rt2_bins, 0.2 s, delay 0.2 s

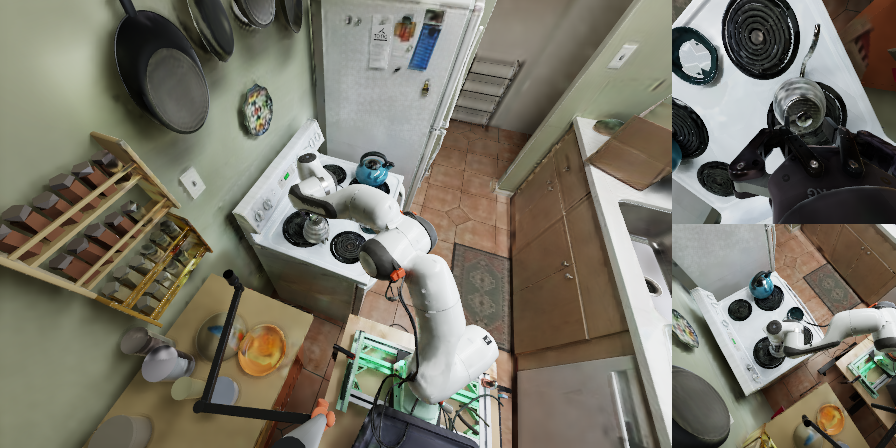R 472 574 156, -1 -2 -100, -77 64 -1, 56. Camera -166 261 1093, 55 18 -82, 31 -95 0

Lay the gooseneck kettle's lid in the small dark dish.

0 128 128 124 128 128 128 93
